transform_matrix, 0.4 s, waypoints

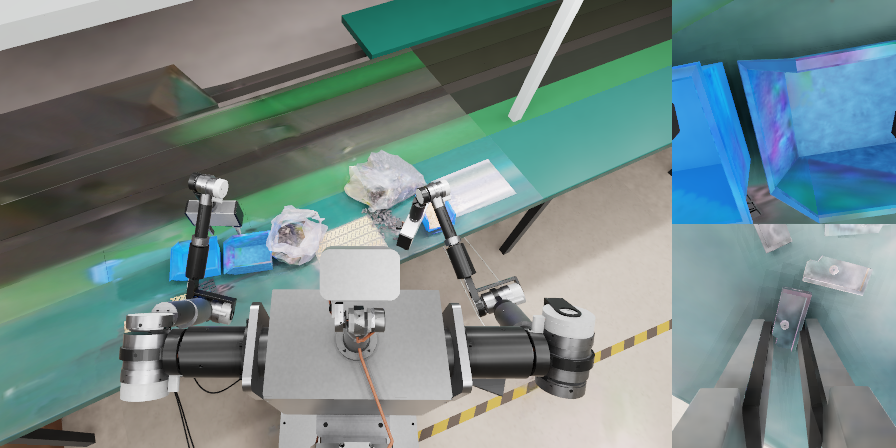R 502 -211 12, 2 1 -100, 89 -45 1, 9. L 473 408 132, 4 -1 -100, -2 -100 1, 82. Camera -172 22 1291, 50 2 -86, 1 -100 -1
right matrix: 0.449 0.894 0.017 0.502 0.894 -0.449 0.010 -0.211 0.017 0.011 -1.000 0.012; gripper: 0.009
left matrix: 0.999 -0.019 0.036 0.473 -0.019 -1.000 -0.011 0.408 0.036 0.010 -0.999 0.132; gripper: 0.082

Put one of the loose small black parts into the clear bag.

right matrix: 0.450 0.893 0.014 0.498 0.893 -0.451 0.010 -0.213 0.015 0.008 -1.000 0.065; gripper: 0.000
